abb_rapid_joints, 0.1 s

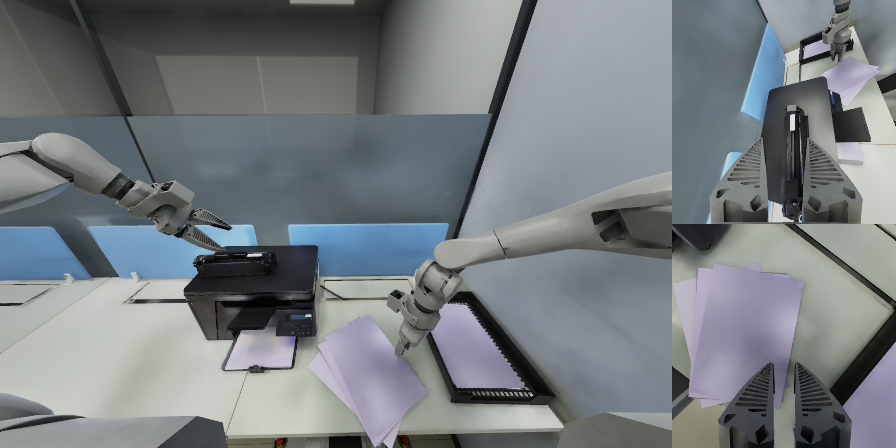R joints 30 -53 -134 -117 116 -42 -31, 241 -195 62, 7 6 -100, 62 -79 0, 37. L joints 60 88 -4 -91 -28 0 -78, 392 381 403, 41 -49 -77, -90 -9 -42, 73. Base. Camera -120 25 714, 89 0 -46, 0 -100 0
T_ROB_R: MoveAbsJ [29.7,-53.1,-133.9,-116.8,115.6,-42.5,-30.5], vmax, fine, tool0;
T_ROB_R: g_MoveTo 36.6;
T_ROB_L: MoveAbsJ [59.6,88.0,-4.4,-90.6,-27.6,0.1,-78.3], vmax, fine, tool0;
T_ROB_L: g_MoveTo 73.4;
Set_base [0.0,0.0,0.0];

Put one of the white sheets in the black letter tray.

T_ROB_R: MoveAbsJ [26.6,-51.5,-133.9,-114.8,113.8,-40.3,-29.8], vmax, fine, tool0;
T_ROB_R: g_MoveTo 37.7;
T_ROB_L: g_MoveTo 73.3;
Set_base [-0.1,-0.1,0.0];
